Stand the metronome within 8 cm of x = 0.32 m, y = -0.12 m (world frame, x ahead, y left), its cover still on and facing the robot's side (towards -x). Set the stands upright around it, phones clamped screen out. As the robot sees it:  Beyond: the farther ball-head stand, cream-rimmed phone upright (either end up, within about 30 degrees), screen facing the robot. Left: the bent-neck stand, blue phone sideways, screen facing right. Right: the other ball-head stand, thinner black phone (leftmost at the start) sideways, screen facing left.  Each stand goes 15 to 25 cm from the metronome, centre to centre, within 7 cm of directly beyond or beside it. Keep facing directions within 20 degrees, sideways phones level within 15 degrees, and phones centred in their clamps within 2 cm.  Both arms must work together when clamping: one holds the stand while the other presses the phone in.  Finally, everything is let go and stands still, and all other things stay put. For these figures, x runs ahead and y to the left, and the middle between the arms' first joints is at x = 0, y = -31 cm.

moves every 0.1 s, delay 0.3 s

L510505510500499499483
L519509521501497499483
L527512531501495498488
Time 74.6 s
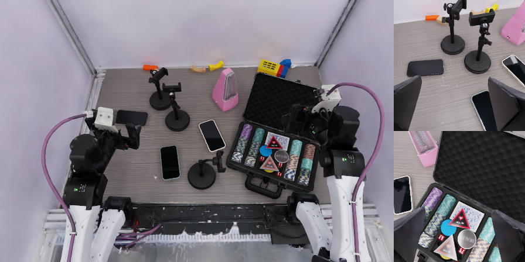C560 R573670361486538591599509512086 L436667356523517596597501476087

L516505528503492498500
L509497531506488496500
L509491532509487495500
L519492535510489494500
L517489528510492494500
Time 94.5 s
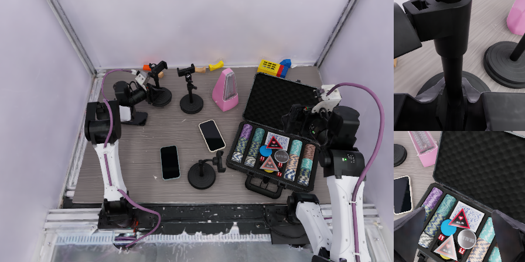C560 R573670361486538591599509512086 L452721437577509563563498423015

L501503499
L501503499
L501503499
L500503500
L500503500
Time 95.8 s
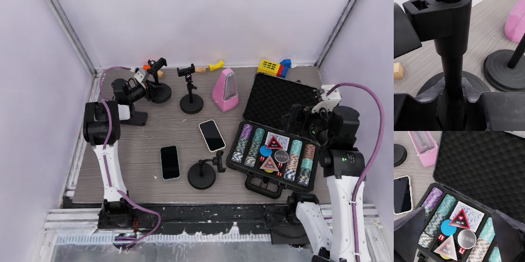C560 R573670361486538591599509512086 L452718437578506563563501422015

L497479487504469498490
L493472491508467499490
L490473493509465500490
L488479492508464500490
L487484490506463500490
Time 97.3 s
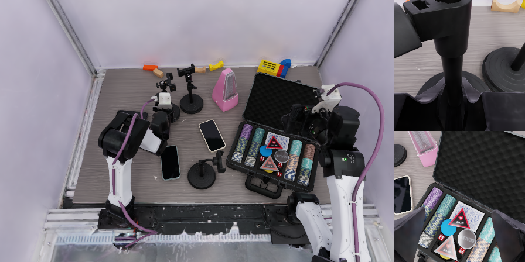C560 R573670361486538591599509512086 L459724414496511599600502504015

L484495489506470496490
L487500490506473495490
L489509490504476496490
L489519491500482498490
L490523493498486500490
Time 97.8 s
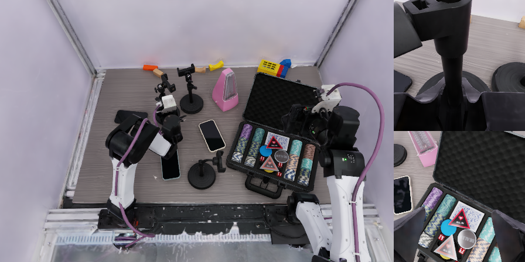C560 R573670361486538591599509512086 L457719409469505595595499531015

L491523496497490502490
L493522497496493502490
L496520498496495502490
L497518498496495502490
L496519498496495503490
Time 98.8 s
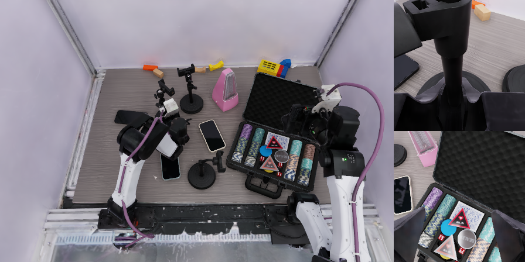C560 R573670361486538591599509512086 L455726407455505589589498545015

L497510497497496502490
L497510497497496502490
L497511497497496502490
L497511497497496502490
L497511497497497503490
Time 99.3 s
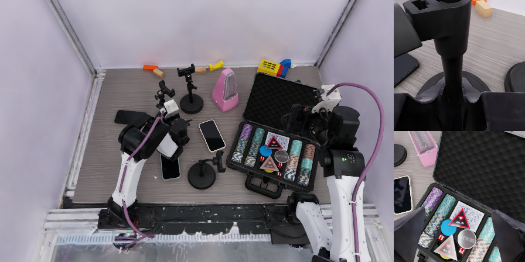C560 R573670361486538591599509512086 L455728407455505589589499545015

L497507497497498502490
L498503499
hold
hold
hold
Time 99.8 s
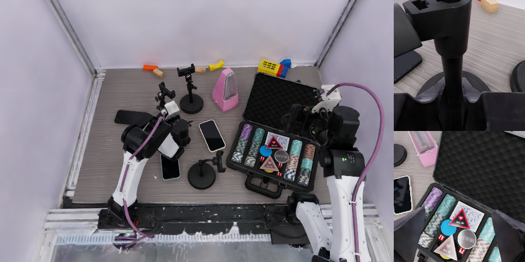C560 R573670361486538591599509512086 L454730407452506587588501548015

hold
L499500500499501501540
L499500500499501501540
L499500500499501501540
L500500499499501501510
L500500499499501501506
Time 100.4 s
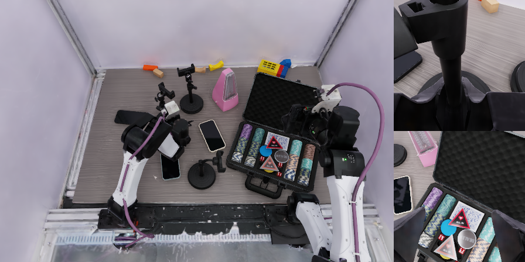C560 R573670361486538591599509512086 L454730407451506587587501549052

hold
hold
L499501499
L499502498
R487508503495499498500 L499503498
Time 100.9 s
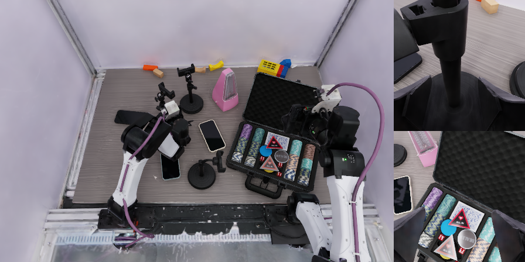C560 R573670361486538591599509512086 L454730407451506587587500549061

R475516506490497497500 L499503498
R466522508486496496500 L499503498
R469524510483499495500 L499503498
R473520510484502494500 L500503498
R474513510487503494500 L500503499
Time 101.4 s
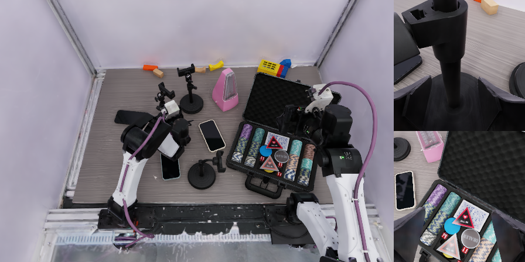C560 R567673361481543588598508517086 L454729407451506587587500549061

R473513509487502494500
R472513509487502495500
R472512509488502495500
R470515509487501495500 L502501497
R469516508486501495500 L504501493499502500500
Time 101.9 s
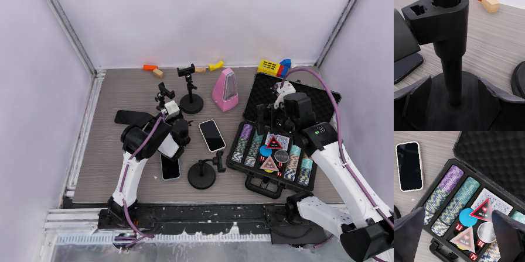C560 R553685365480565573597504523086 L454730406451506587587502549061

R469515508486501495500 L504500491
R468516508486500495500 L509498486499504501500
R467517507485499495500 L513496484500505500500
R468517506485499495500 L514496482500506500500
R468518505485499494500 L516495479500506500500
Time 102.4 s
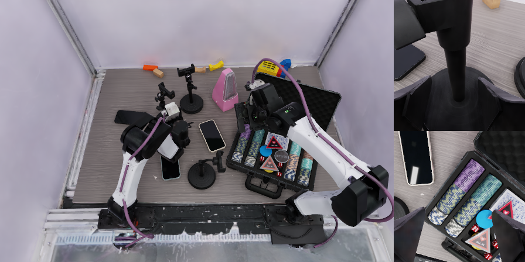C560 R539694369483579559597502526086 L454731404452507588588504548061

R467520503484498494500 L517493476500507500500
R468520502484498495500 L518492474500507500500
R469523501483497495500 L511484476500510499509
R470526499482497495500 L502476479499512499509
R471526497482497495500 L496472482499514498506
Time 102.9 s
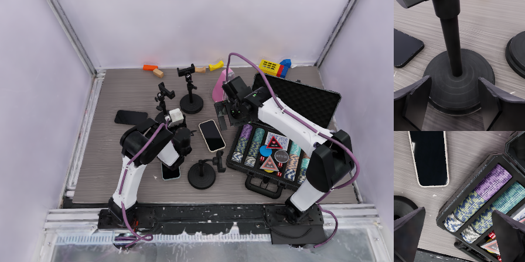C560 R525703374487590543595499530086 L459730396460509591592508539061

R476532493482497495500 L496468487499516498500
R484536490482498495500 L495472490497517499500
R489539488483498496500 L492477491495518502500
R493526490487499497500 L495488495495513503500
R496526491489500497500 L497489497494515503500
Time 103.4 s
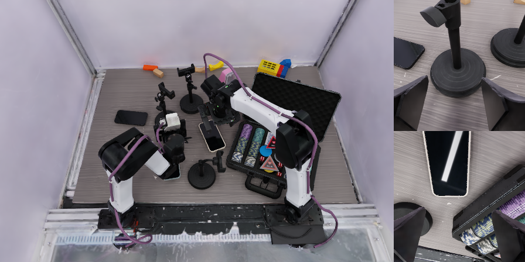C560 R513717377492597522594499535086 L460718387479510597598505521069

R498527492490500497500 L497490499493518504500
R499527493491500497500 L494490498493517504500
R500520494493500497500 L494479501494521503500
R499509496496500499500 L498479504493525504500
R498499498 L497481508490528505500
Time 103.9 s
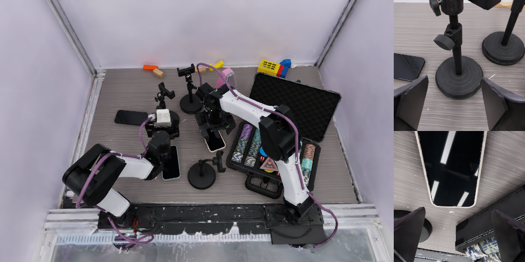C560 R512729375497599510593499536086 L457709385494512599600505505069

R498496499 L500474511491531504500
R499496498 L505470514492533503500
R499496498 L507472513493534503500
R499496498 L511483507494528502500
R500496498 L512486508494527501500
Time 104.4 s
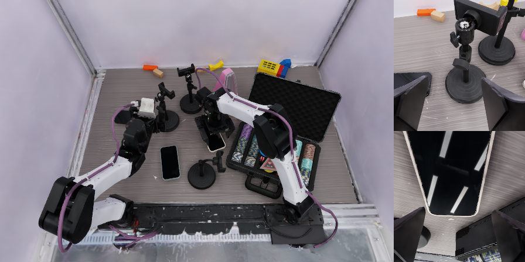C560 R512733374499600507593499536086 L450697388517518597598506482069

R501497498 L512489509495525501500
R502499497 L507486514496522501500
R501499498 L507490515497519500500
L510495514498517500500
L510498514498514500500
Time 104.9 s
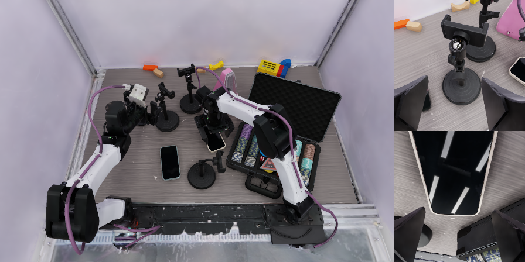C560 R511733374498600507593500536086 L450690392544524587589505454069

L507498515499512500500
L505495516500510499500
L503494517501509499500
L503495516501508499500
L502495514501506500500
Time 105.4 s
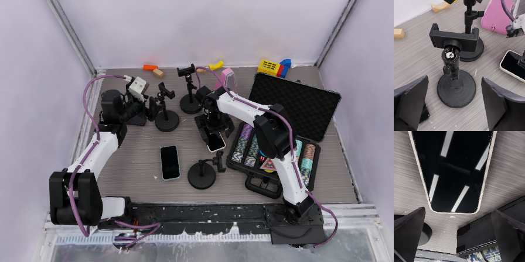C560 R512732374498600506593500536086 L453689395559528576579502438069

L500495511501504500500
L499494510
L498495510
L498495510
L497495511
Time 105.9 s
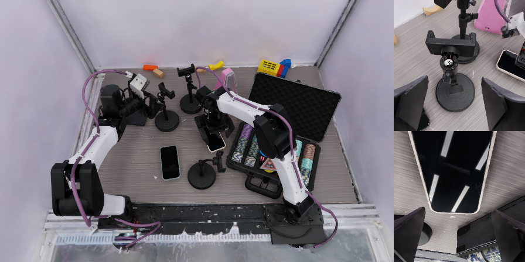C560 R512732374498600506593500536086 L454689397564528572574502433069

L497496509
L498497506
L500498503
L501497501
L501498501
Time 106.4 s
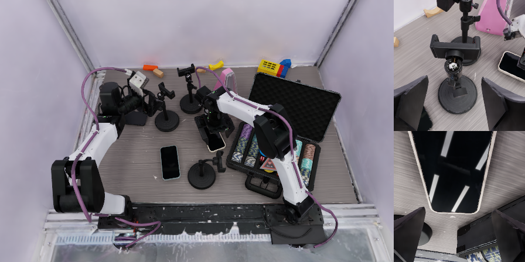C560 R511732374498600506593500536086 L453689399564528571574502433069

hold
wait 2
R499503498
R498505497499500499500
R497507495
R497509494
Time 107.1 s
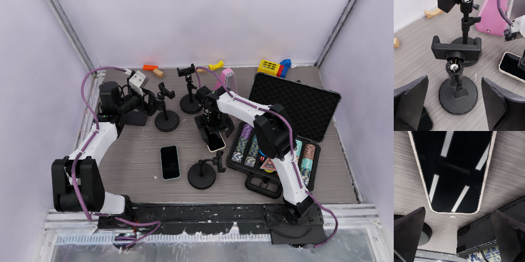C560 R511732374498600506593500536086 L453688399564528571574502433069

R498508495
R500508497
R501507498
R502507498
R502507498
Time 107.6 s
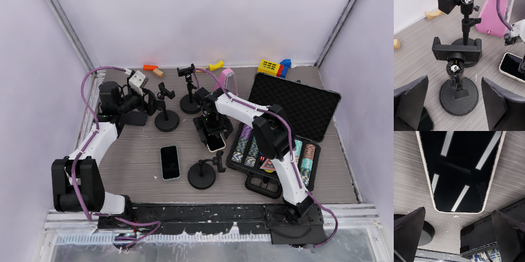C560 R510733373498600505593500536086 L453688399564527572574502433069

R502507498
R502507499
R502506498
R502505498
R502503498
R502501499
R501500500
hold
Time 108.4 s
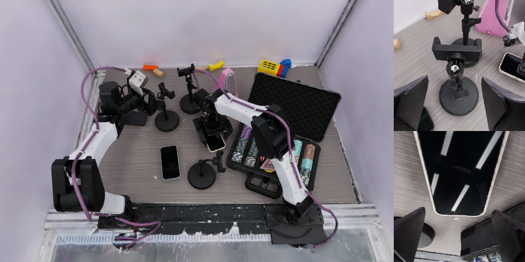C560 R510734372499600505593499536086 L453688399564527572574502433069

hold
R501504500499500499500
R500508501
R500511501498500498500
R500510502
R499508502
R498505503499500500500
R497504504
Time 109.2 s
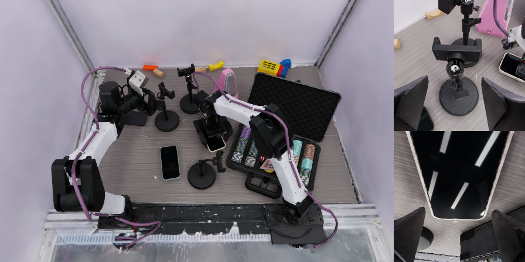C560 R511737372501600503593499536086 L453688399564527572574502433069

R498505504499500499500
R497502504
R497500505
R497500505
R498500505
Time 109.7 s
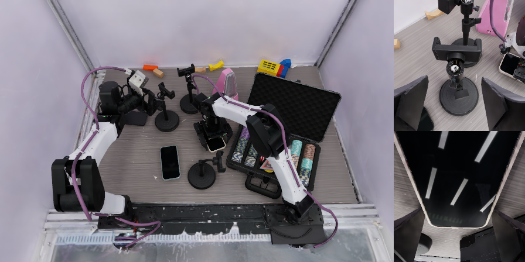C560 R511740371502600500593498536086 L453688399564527572574502433069

R497500505
R497500505
R497500505
R498500504
R499500503
R500500503
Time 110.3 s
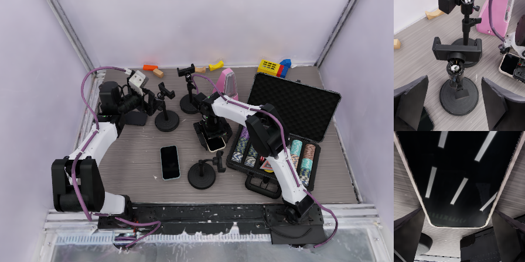C560 R511740371502600500593498536086 L453688399564527572574502433069

R500500503
R500500502
R499500502
hold
R500500502
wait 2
R500500501501500500460
R500500502501500500460
R500500501500500500460
R501499500500499500460
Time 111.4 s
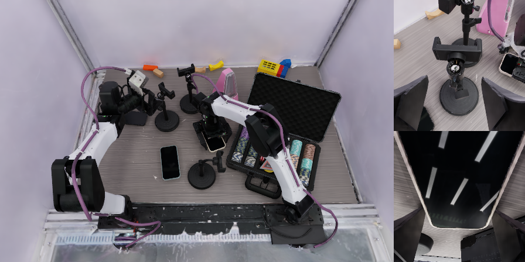C560 R510740372502600500593498536081 L453688399564527572574502433069

R500499500500499500460
R500499499500499500460
R500493499
R501488500
R501469500
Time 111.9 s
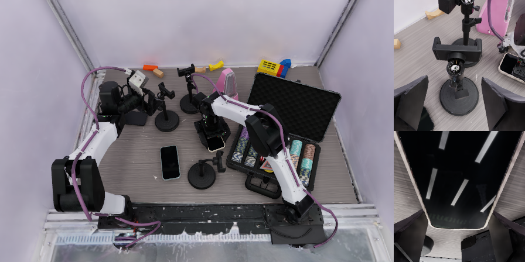C560 R510740372502600500593498535075 L453688399564527572574502433069

R501449500
R501451498
R504462493
R508476488497500499490
R508480487497500499490
R506481490
R504481492
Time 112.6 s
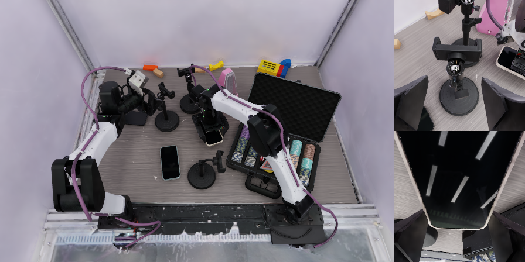C560 R508733375501600504594498535075 L453688399564527572574502433069

R502482495
R501486497
R499493498
hold
R499506498
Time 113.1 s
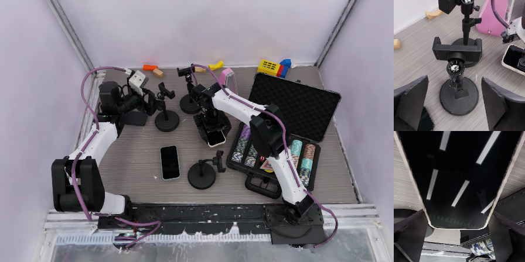C560 R510729373503600502593497535075 L453688399564527572574502433069

R500506499
R500506499
R500506499
R500506499
R500506499
R500505500
R500504500
R500504500
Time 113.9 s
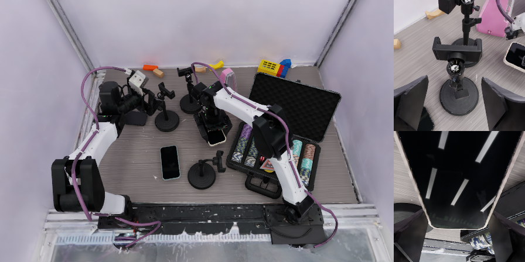C560 R510727373502600502593498535075 L453688399564527572574502433069

R500504500
R500504500 L504505506499501500500
R500504500 L509510512498503501500
R500503500 L512513516497504501500
R500503500 L515510519498504501500
L515499519501504501500
L515494519503504501500
L510491516504503501500
L506490512504502501500
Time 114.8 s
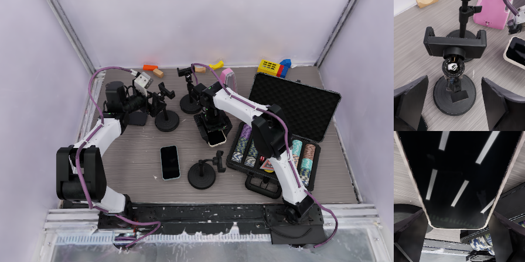C560 R510728372502600501593497535075 L457697402566534567572497431069

L503488509505501501500
L502485508505501501500
L502485508505501501460
L502486508505501501460
L502489507505501501460
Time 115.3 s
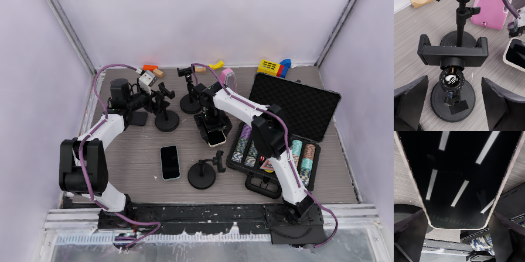C560 R510728372502600501593498535075 L458698404567534565571496430069

L502495503503501500468
L501499502501500500473
L500499502501500500475
L500499502501500500475
L500499501501500500475
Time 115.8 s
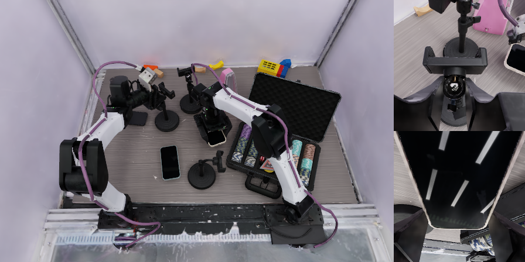C560 R510728373502600501593498535075 L459694406568532566570499429026

L500494501
L500488501
L500469501
L500450501
L500451500
L501456500505501499490
L501468498506501499490
L501474496506501499490
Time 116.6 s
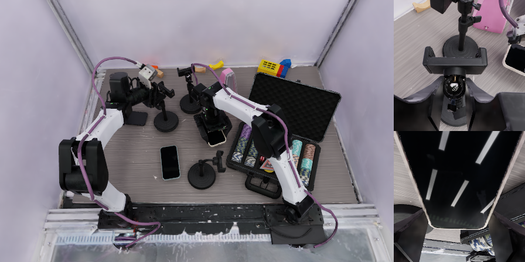C560 R510728373502600501593498535075 L459692406567536565571496429026

L501472498507501498490
L502469500509501498490
L502469500510501498490
L502470500509501498490
L502473501508501498490
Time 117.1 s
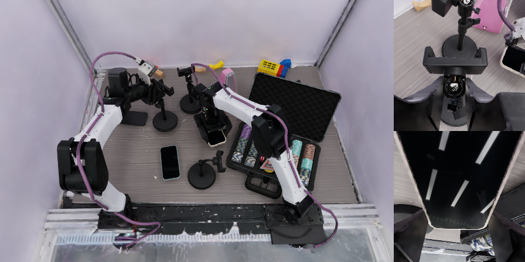C560 R510728373502600501593498535075 L459690406566539564571494430026

L502481502506501498490
L502492502503501499490
L502502500
L501507499
L501507499
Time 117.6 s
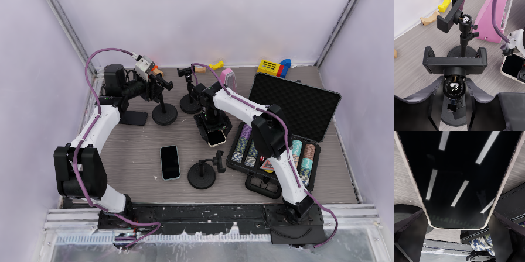C560 R510728373502600501593498535075 L459681407567532567571500429026

L501507499
L500507499
L500507500
L500507500
L500507500
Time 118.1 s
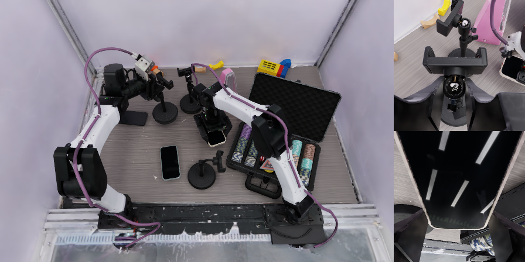C560 R510728373502600501593498535075 L459681407568531567570501429026

L500507500
L500506500
R502485504501501501490 L500506500
R504471509503503502490 L500506500
R505457513505505503490 L500506500
R503456514506504504490 L500506500
R514456516509507506490 L508506493500505500490
R526458514511509507490 L516505485502510501490
R535456514513511509490 L523505479503515501490
R539457518517512511490 L530505472504519501490
